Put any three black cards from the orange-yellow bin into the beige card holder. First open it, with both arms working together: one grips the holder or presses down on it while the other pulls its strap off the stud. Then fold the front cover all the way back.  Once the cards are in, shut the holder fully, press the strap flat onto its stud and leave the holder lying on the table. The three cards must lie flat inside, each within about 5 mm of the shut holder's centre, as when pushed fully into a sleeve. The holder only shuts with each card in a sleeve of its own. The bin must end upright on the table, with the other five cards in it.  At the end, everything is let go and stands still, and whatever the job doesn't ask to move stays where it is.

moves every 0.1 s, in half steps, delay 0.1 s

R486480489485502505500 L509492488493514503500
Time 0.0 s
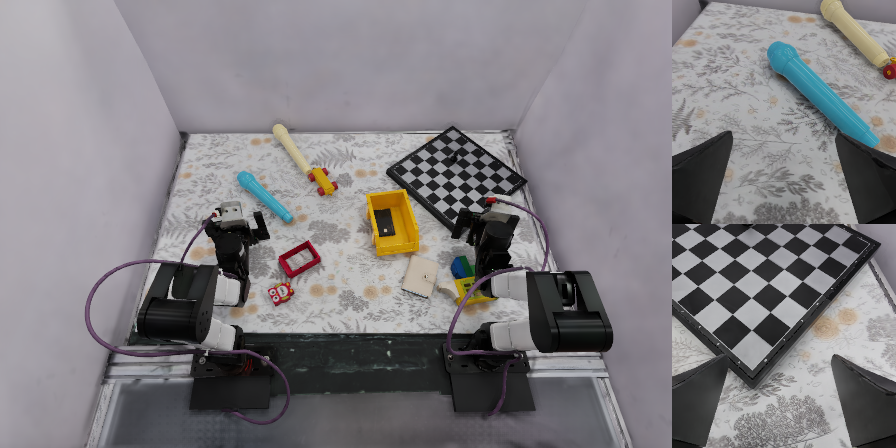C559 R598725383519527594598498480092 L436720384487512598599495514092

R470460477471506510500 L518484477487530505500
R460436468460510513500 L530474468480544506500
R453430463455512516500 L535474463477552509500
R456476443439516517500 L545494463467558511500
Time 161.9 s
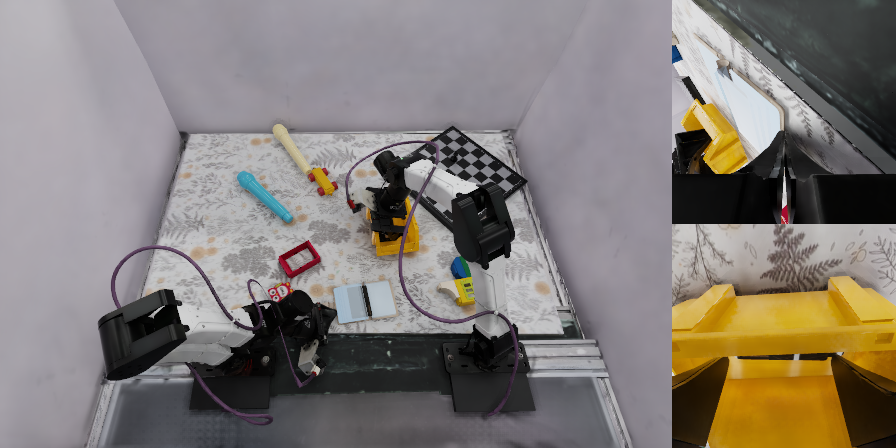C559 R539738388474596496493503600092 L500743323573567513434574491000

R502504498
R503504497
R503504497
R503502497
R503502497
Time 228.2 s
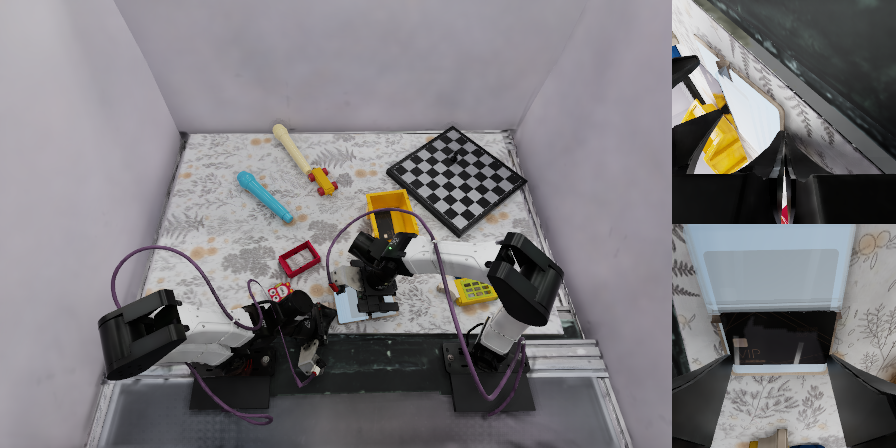C559 R527740334475597496488501599084 L500743323573567513434574491000

R507508497
R507508497
R507508497
R507506497
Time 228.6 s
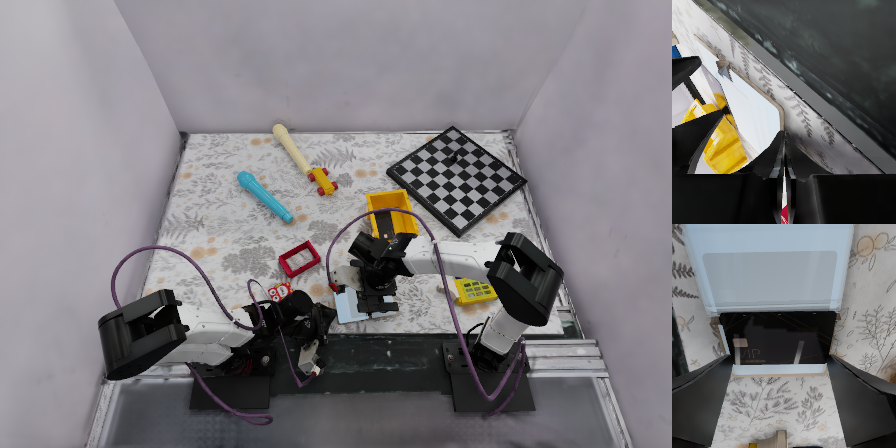C559 R527740334475597496488501599084 L500743323573567513434574491000

R507506497
R507504497
R507504497
R507502497
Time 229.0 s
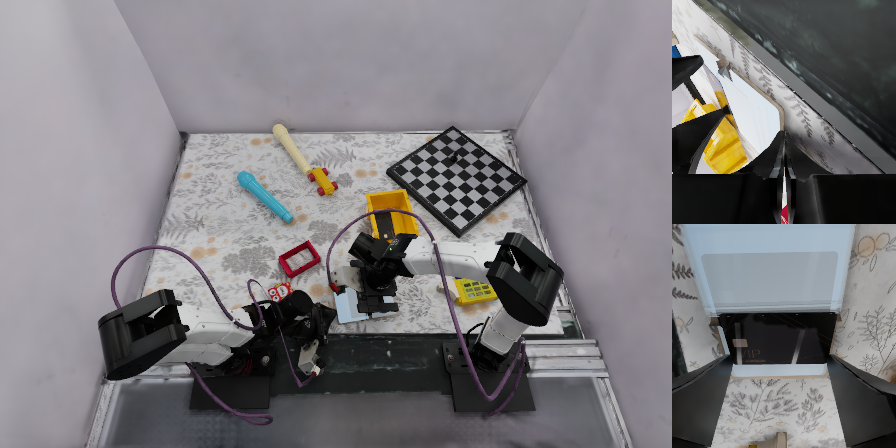C559 R527740334475597496488501599084 L500743323573567513434574491000

R505502497
R504502499
R504500499
R504500499
R504500499
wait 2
R504500499
R507500497
R506500499500500498500
R504498501
R499496504500500500500
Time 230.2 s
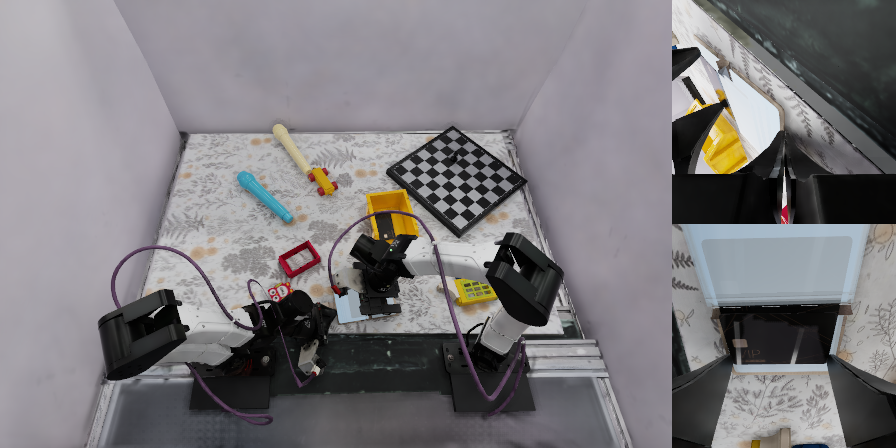C559 R530741333478597496488502599084 L500743323573567513434574491000

R497496503502500498500
R495494505
R492494506502500498500
R488492506
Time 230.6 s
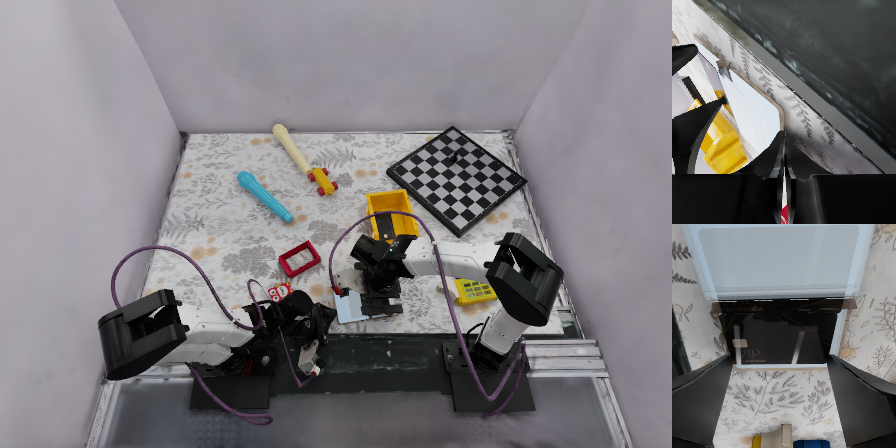C559 R531741333480598496488502599084 L500743323573567513434574491000

R487492505502498498500
R482492506
R482494506502498498500
R488498506
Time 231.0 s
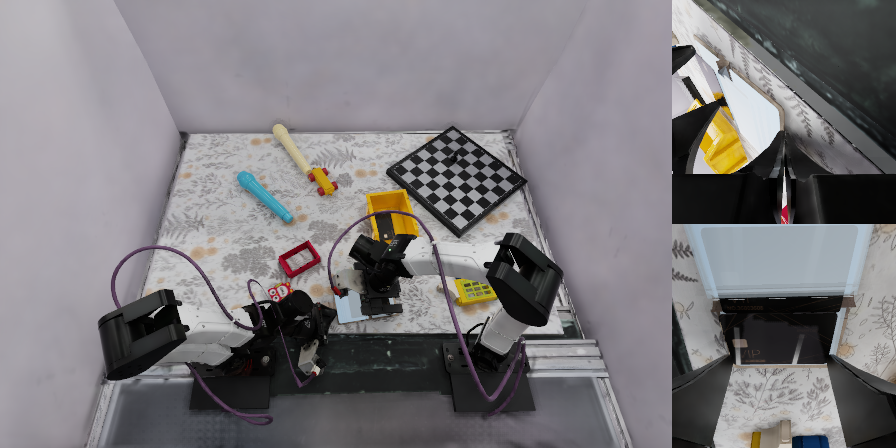C559 R531740333481598496487501599084 L500743323573567513434574491000

R491498504501500496500
R491498504501500496500
R489496504501500496500
R491498504
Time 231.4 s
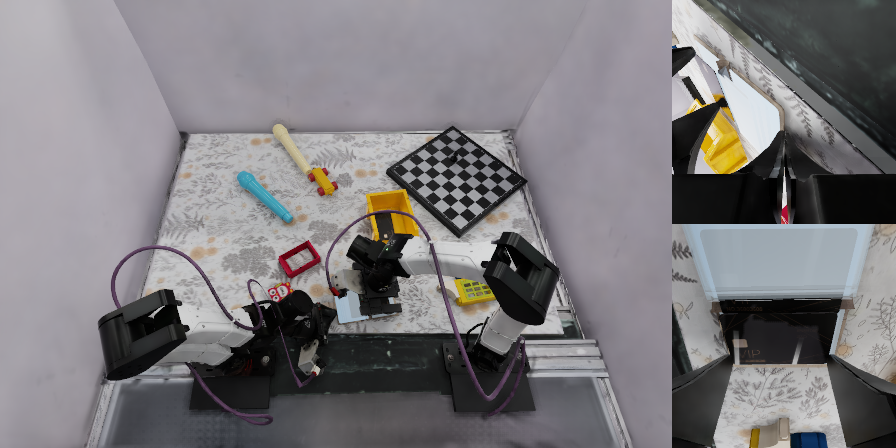C559 R530740334483599497487501599084 L500743323573567513434574491000

R498498502
R500500500
hold
hold
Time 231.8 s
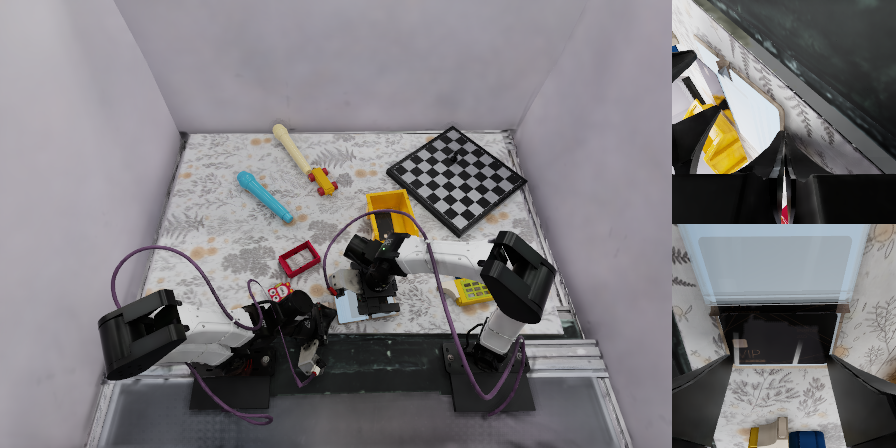C559 R530740334484599497487501599084 L500743323573567513434574491000

hold
R500502500
R500504500
R500504500
R500504500
R498504500
R496504501502500502500
R494504501501500504500
R491504502
R494504501
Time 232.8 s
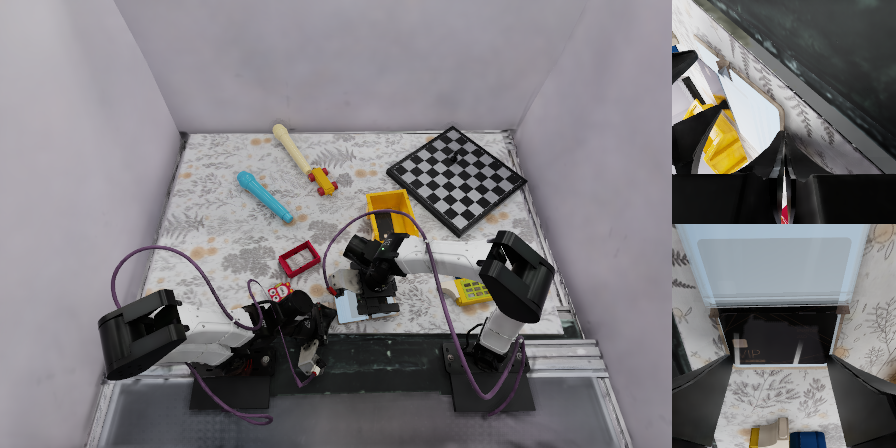C559 R529740334484599497487501599084 L500743323573567513434574491000

R494504501
R496504499
R496504499
R496504499
R496504499
R498504500
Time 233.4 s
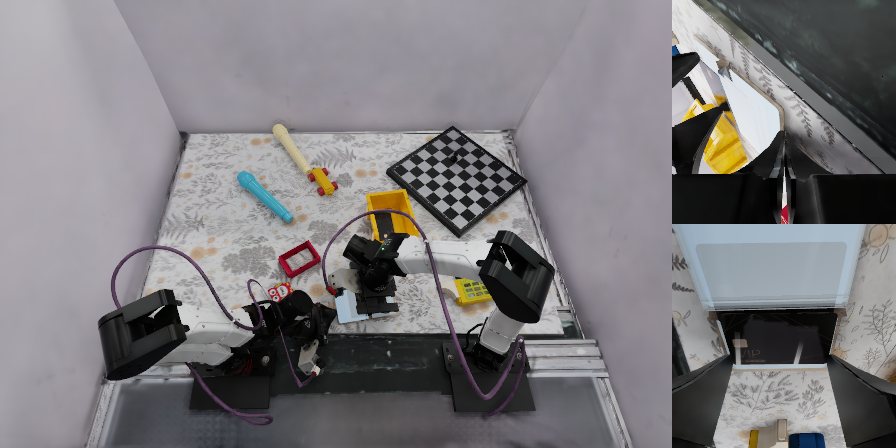C559 R529740334483599497487501599084 L500743323573567513434574491000

R500504498
R503504497
R503504497
R503504497
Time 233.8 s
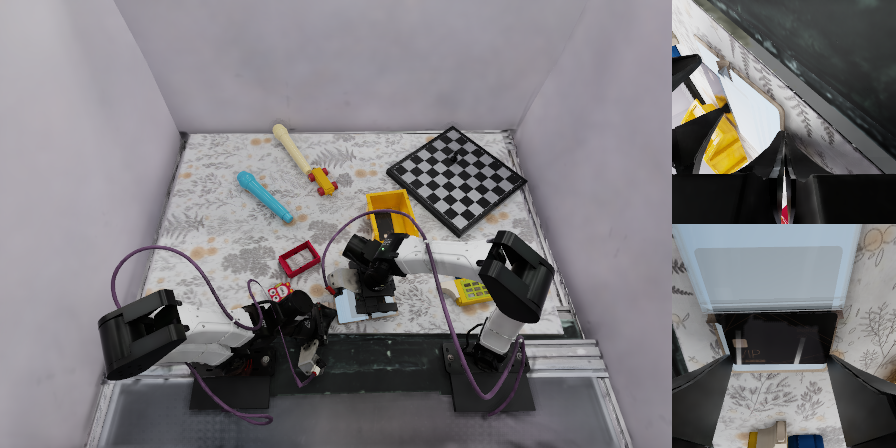C559 R528740334483598498487500599084 L500743323573567513434574491000

R503504497
R503502495
R503502497
R503502497
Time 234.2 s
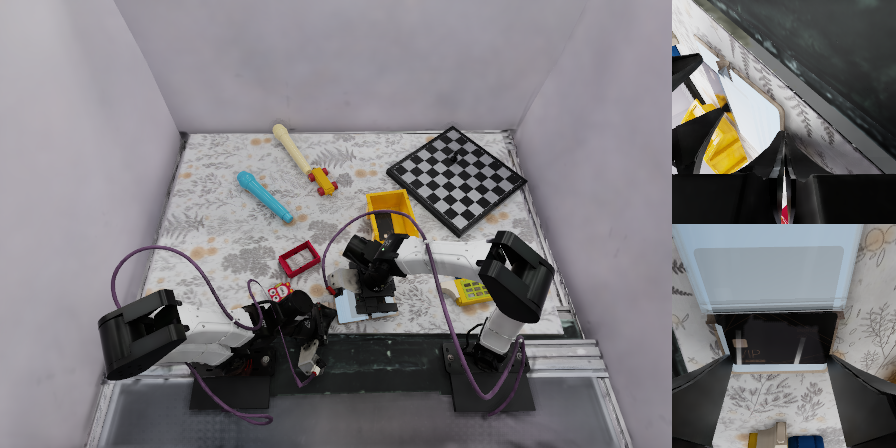C559 R528741334483598498487500599084 L500743323573567513434574491000

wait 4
R498500498500498502500
R499500496
R497500495498498502500
R495498495497496503500
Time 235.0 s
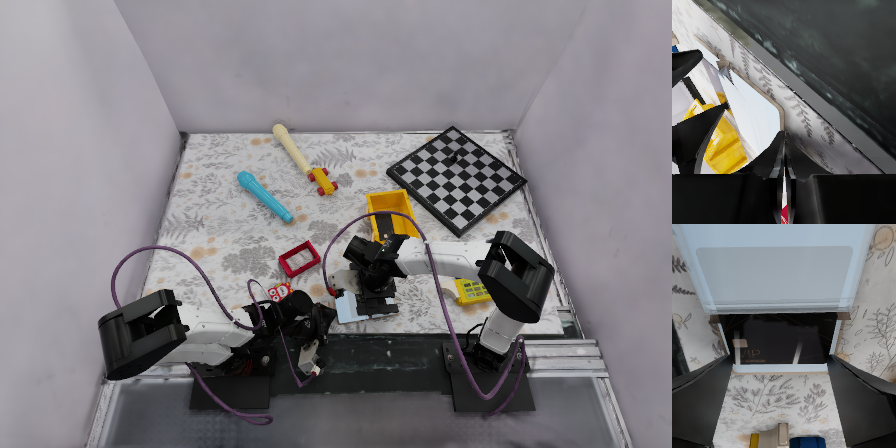C559 R529741333483598496487501599084 L500743323573567513434574491000

R494496499
R494496499
R496496501
R498496502
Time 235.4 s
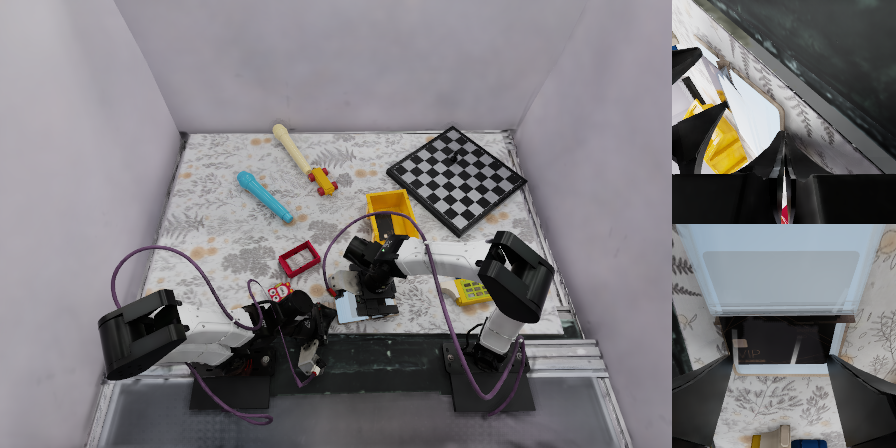C559 R528741333482598495487503599084 L500743323573567513434574491000

R497496503
R497496503
R497496503
R497496503
R497496503
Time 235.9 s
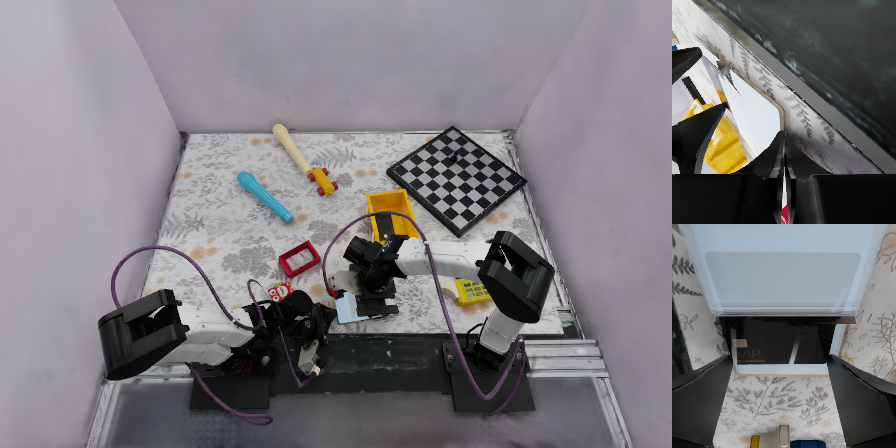C559 R528741333482598495486503599084 L500743323573567513434574491000

R497496503
R498496502
R498496502
R498496502
R497496503
R495496505
R493496505502502502500
R492496506
R490496508503502505500
R488496508503502505500
R488496508503502505500
R490496506
